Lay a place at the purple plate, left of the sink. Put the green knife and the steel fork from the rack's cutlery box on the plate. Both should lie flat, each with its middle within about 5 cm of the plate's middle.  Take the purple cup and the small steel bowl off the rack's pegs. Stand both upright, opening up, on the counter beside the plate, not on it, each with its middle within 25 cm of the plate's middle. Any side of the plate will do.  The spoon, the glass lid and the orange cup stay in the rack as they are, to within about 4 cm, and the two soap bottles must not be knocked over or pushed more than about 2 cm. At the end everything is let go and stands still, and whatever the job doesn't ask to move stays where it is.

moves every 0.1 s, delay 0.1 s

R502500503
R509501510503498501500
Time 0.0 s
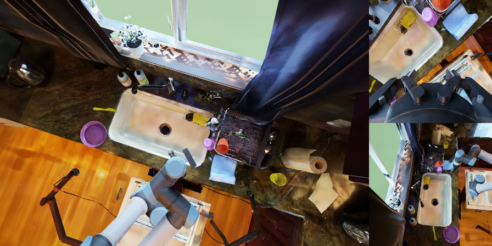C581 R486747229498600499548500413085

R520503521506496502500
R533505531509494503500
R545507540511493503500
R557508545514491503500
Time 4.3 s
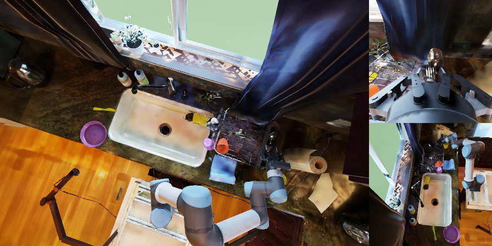C581 R624774251518555582598500478051

R499501505
R500501505
R500501504
R500501505
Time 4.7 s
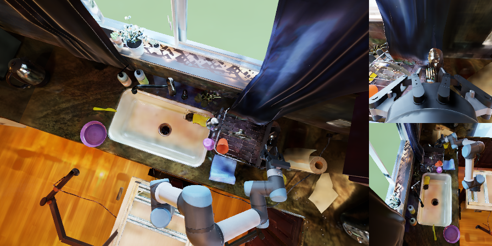C581 R624774252518555582598500478051

R500501504500500500500
R500502505
R500502504
R500501505
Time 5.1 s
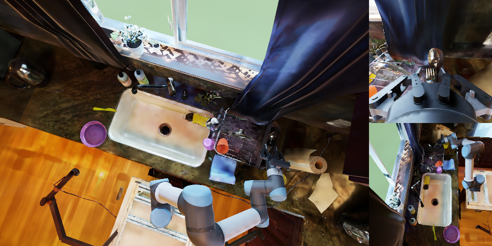C581 R624775253518555582597500478051

R500500504
R499500504
R499500503
R499500502
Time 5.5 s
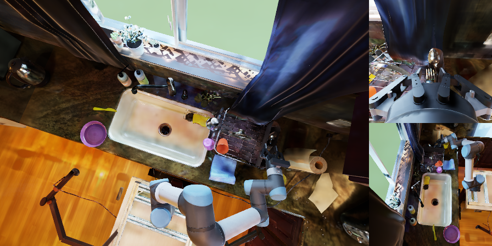C581 R624775253518555582597500478051

R499500502
R499500502
hold
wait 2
R500500500500500500460
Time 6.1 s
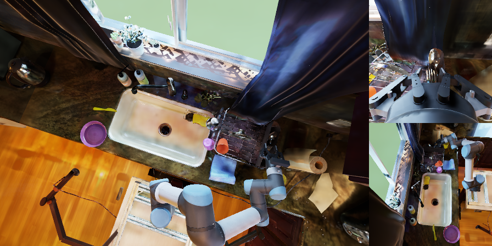C581 R624775254518555582598500478051

R500499500500500500460
R500499500500500500460
R500499500500500500466
R500499500500500500477
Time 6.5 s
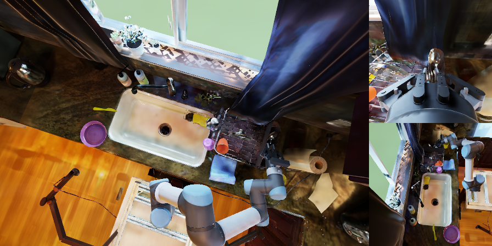C581 R624775254518555582598500478023

R500499500500500500477
R500493501500500500477
R500487501
R501482502
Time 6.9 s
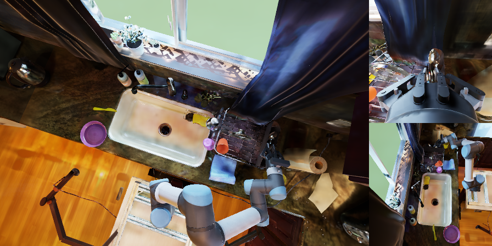C581 R624774254518555582598500478023

R501482501
R501482502
R500481501
R500481502
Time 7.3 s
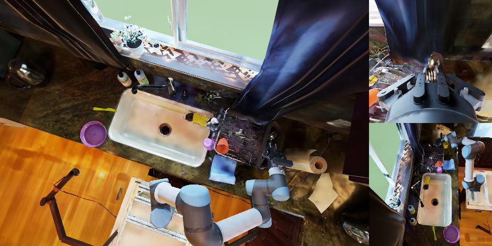C581 R624768254518555582598500478023

R500481501
R500482502
R501481501
R501481502
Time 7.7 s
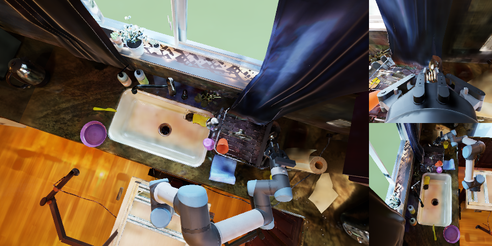C581 R624762255518555582598500478023

R501481501
R500481502
R500481501
R500487501
